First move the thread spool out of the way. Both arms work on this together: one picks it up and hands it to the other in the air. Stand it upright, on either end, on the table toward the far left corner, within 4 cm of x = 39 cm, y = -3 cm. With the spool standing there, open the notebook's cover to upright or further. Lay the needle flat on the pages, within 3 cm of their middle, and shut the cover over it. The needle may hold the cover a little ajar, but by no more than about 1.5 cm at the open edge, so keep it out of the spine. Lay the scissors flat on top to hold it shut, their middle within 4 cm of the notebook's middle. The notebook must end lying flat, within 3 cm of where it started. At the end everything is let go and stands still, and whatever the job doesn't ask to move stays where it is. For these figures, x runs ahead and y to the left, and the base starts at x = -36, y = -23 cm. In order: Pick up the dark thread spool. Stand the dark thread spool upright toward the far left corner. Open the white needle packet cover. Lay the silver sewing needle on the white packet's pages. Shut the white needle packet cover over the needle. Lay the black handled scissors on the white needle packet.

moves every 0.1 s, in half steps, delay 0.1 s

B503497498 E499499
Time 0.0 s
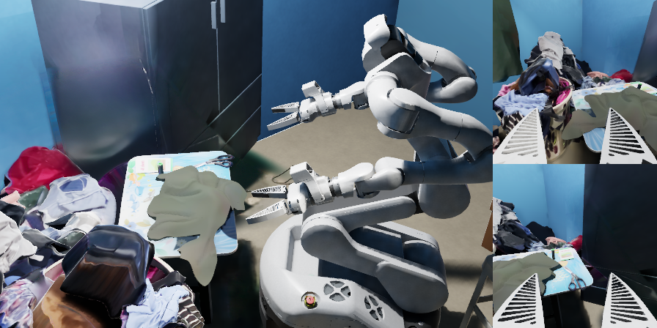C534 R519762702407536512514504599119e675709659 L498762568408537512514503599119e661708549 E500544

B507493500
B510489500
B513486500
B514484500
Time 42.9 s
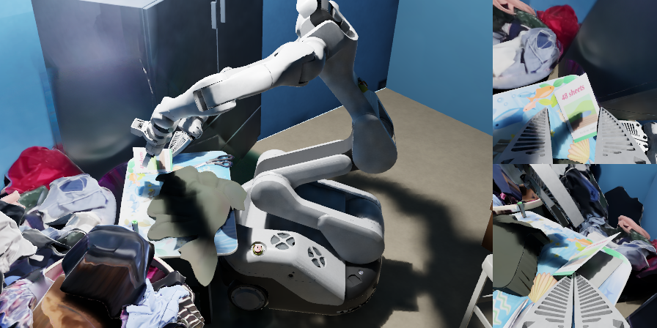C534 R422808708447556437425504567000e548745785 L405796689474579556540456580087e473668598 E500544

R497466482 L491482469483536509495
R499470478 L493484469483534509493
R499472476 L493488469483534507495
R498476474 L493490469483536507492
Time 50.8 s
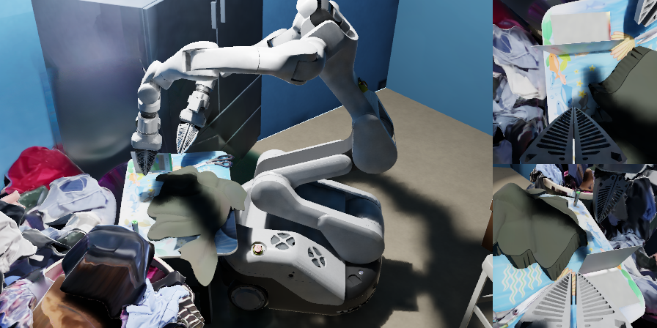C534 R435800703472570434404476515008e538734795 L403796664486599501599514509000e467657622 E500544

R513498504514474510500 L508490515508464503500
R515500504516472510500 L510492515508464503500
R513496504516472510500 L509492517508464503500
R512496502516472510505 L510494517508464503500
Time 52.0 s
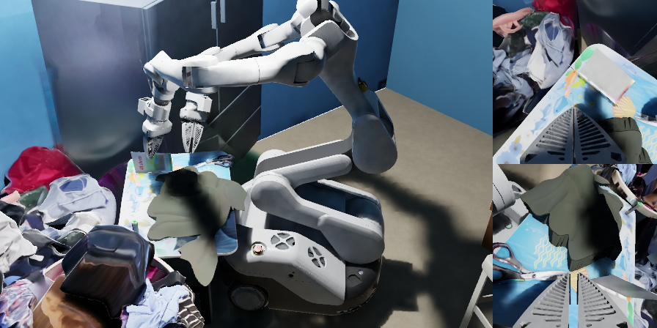C534 R444800705490584447417463458014e528728795 L406789676474597505567514573000e467663616 E500544

R508500501509484505500e483480507 L500492516507480503500
R506500501507488505500e483478509 L500494514504484501500
R497492507507490505500 L502496512504488501500
R501494504507490505500 L502496512504488501500
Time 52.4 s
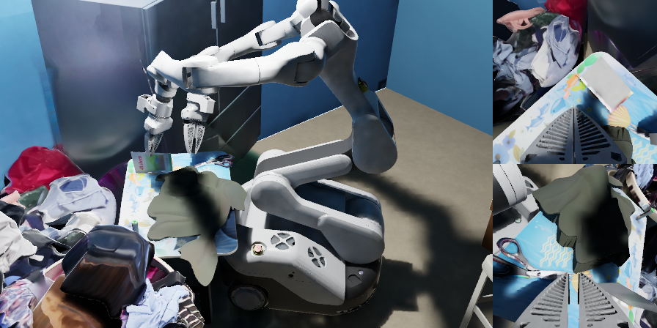C534 R446800705493586450422464449016e525726795 L407787678472596505557513581000e467663616 E500544

R505498503507490505500 L504496512504486501500e502478512
R508500503505488503500 L502494512504486501500e502470516
R506502501504492501500e489484506 L492484515505494503500
R501502504e491484507 L495490507
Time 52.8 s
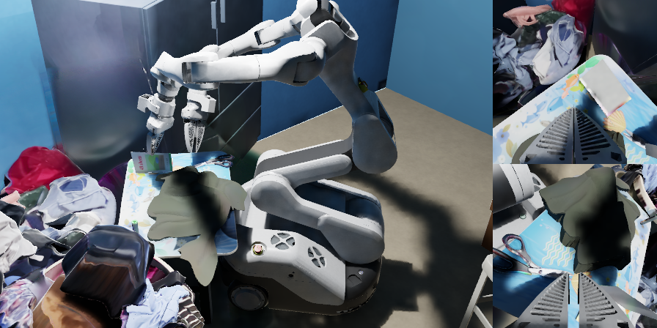C534 R448801705495588453426464442016e524725795 L407787680471595505551511586000e467661617 E500544

R491494505
R495498505
hold
hold
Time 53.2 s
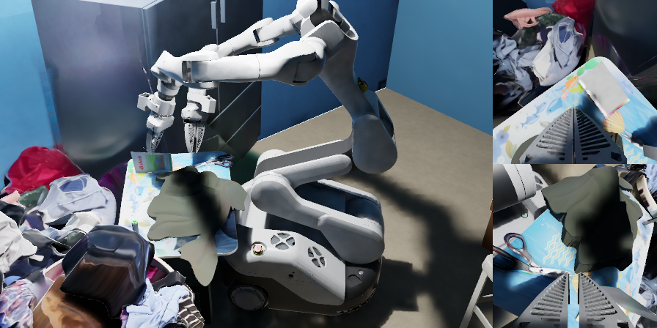C534 R446800705494588453427464442016e523723796 L407787680471595505551511586000e467660618 E500544

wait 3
R507502507505492503505 L498500516502490502500
R512504514509484505505 L496500531504482501500
R524506525513472508509 L501500548507474503500
R527506531518466512507 L498500559509468505500e493492551
R527506532520466511509e490470514 L501504564509466505500e495490561
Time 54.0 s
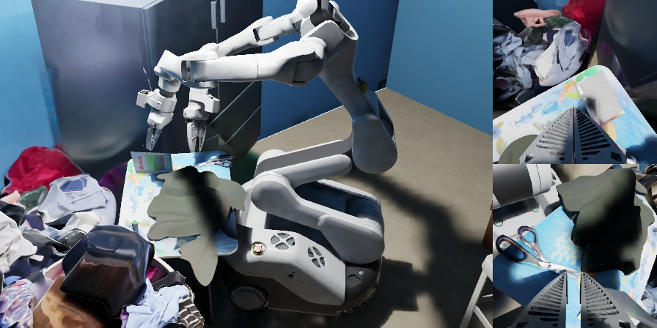C534 R450802710496592460439466428025e522721797 L407787688468595504534508594000e466661623 E500544

R529504530520466511507e488468514 L492492568509466507500
R517496534518466514509 L493494566509466505500
R523500533518464514507 L499502563508466503500
R527506532520464511509 L502518554508470503500e502504568
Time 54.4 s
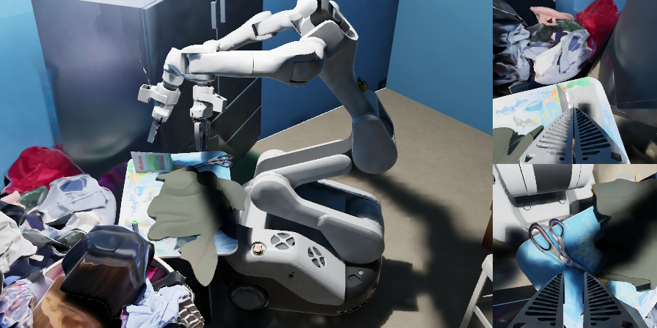C534 R455803717496596472461472412036e521717799 L406786701464593502509502600000e465662634 E500544

R529506532520466511507 L498528545507474505500
R524504529518468510509e494472513 L500548530505486503500
R524504527515472508507e492468513 L508572515
R505492521512478510500 L507570505
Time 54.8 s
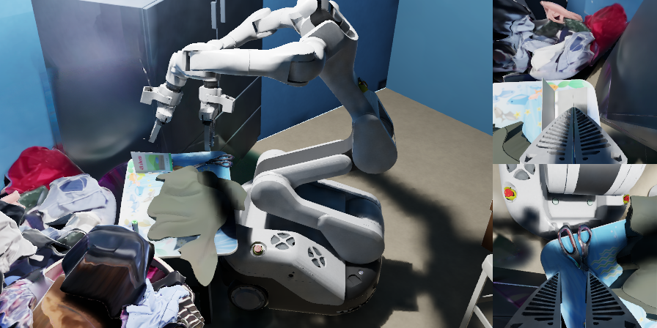C534 R461805723495598483483482403047e521714801 L406795706461592500498499600000e465667643 E500544

R511496519511478508507 L507568503
R517504520511478508506 L505566503e502534528
R515504518511480506500 L506560501e504530528
R514504516509484505500e493476507 L507542505
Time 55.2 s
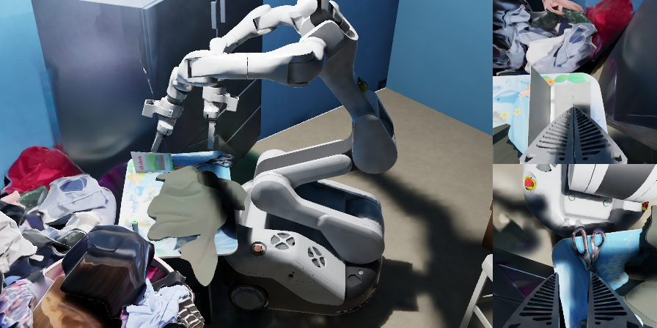C534 R463805726492599489497489401053e520711802 L405807706461592500498499600000e466674648 E500544

R512502516511482505507e493472509 L507536503
R501492518509482509507 L504532501
R506498515509482509500 L504528501
R514502514509486505500 L504524501
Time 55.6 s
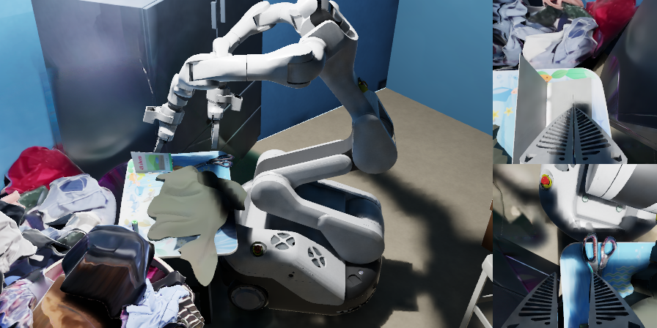C534 R465805729489599494509495401059e520708803 L406813707461592500497499600000e466677650 E500544

R510502511506490501500e495480505 L504516501
R506502511505492503505e493476505 L504510501
R493494507505492507505 L502506502
R499496508505490505500 L502506500
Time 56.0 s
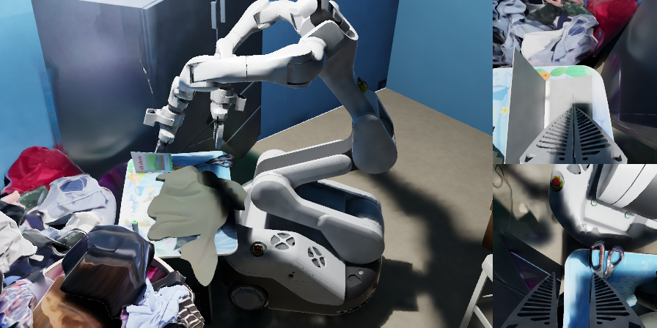C534 R467806731487599497515499401062e520706804 L406815707462592500497499600000e466679651 E500544

R503500510507490503500 L502506500
R508502511507490503500 L502506502
R505500507504492501500e492480503 L502506502
R505500503e492480503 L504506501
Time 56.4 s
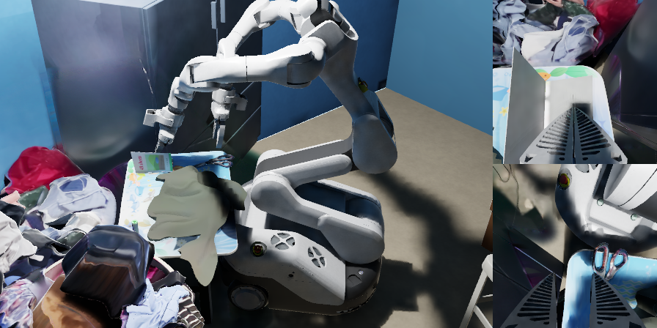C534 R470807733487599500521502402063e520705805 L406815707461592500497499600000e466679651 E500544

R488492500 L504504501
R494498499 L504504501500500500517
L502502500500500500517
L502502500500500500513
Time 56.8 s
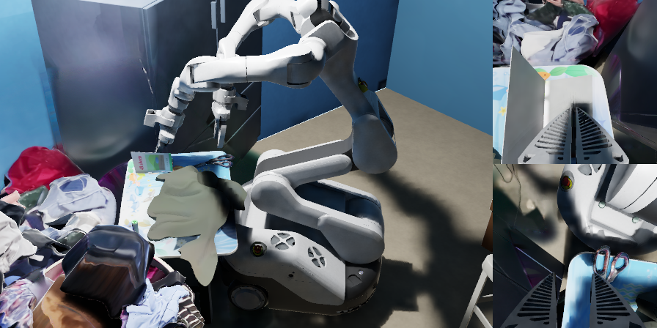C534 R469806733486599500521503402063e519703805 L406816707461592500497499600015e466679651 E500544

hold
hold
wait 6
L500470500
L500440500
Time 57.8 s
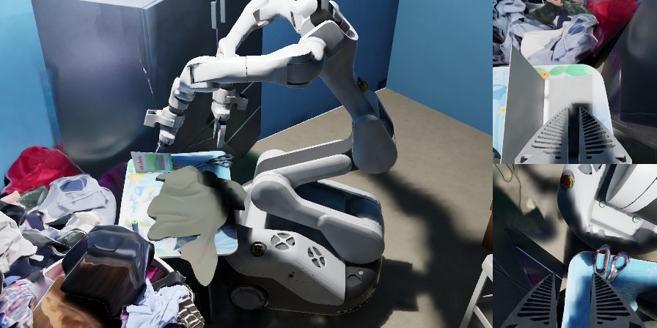C534 R468806733486599500522503402063e519703805 L407815707462592500498499600016e466678650 E500544

L494434501
L494432499500498500509
Re494482503 L496426499500498500509
Re492478503 L496420501500500500505
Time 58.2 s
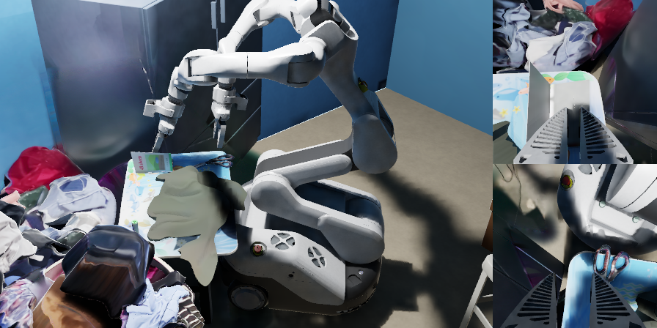C534 R470807733487599500522503402063e519702805 L407801707462592500497499600024e466670647 E500544

R490492499 L498446500
L499456478500500500511
L506452457500500500510
L502460461500500500505
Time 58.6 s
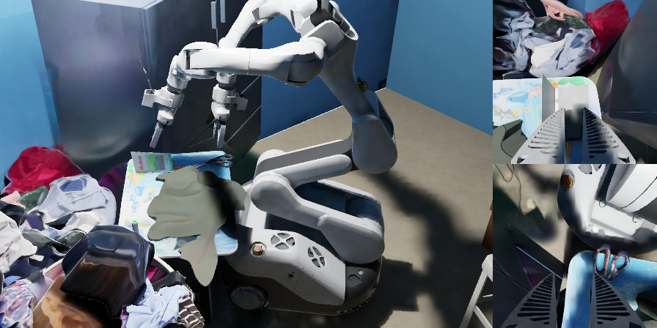C534 R468806733486599500522503402063e518700805 L407791703462592500498499600033e466663641 E500544

Re492480501 L501484451500498500509
Re492478501 L507502434500498500509e504476455
R490492497 L504504441500498500505e504476461
L498522474
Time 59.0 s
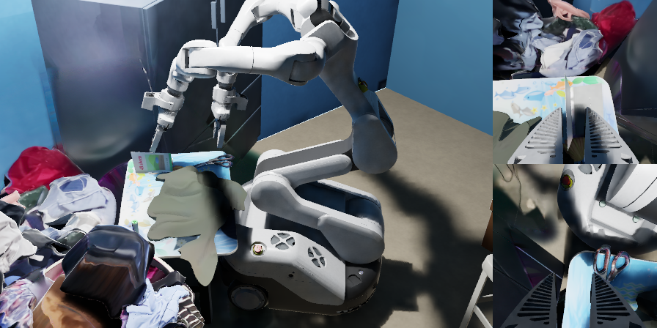C534 R468806733485599500522503402063e517698805 L409791692462592499497500600041e466660634 E500544

L497552494
L497552521
R504502501 L496536543
Re494482501 L498526553
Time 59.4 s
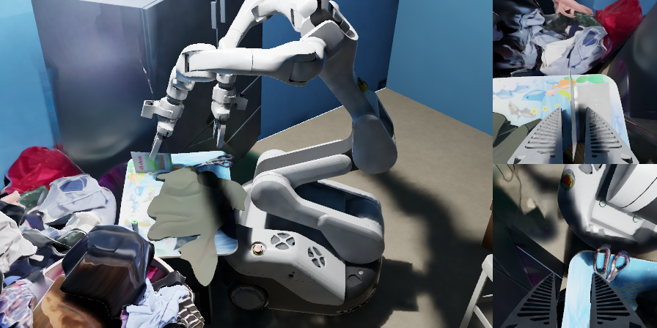C534 R468806733485599500522503402063e517698805 L407799694461592499496499600041e465664637 E500544

Re492480501 L503526550
R493494497 L502528544
R502502500 L504530540
R502502500 L505532536
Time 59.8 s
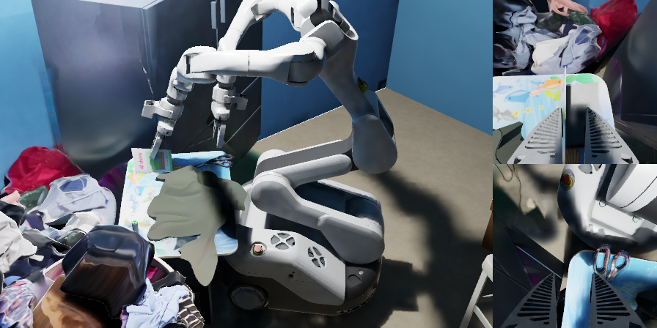C534 R468805733485599500522503402063e516696805 L406804702461592499497500600041e465670645 E500544

R502502502 L505534534
L504526528
Re494484501 L505518523
Re494482501 L503512520
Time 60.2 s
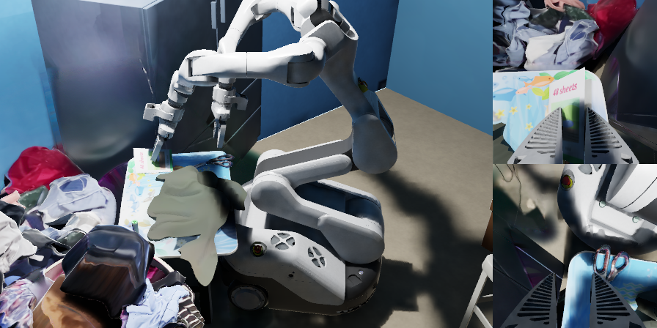C534 R469806733486599500522503402063e516695805 L406810707461592499497500600041e466674651 E500544

R494496499 L502510516
L502500516
L503490518
L504466514
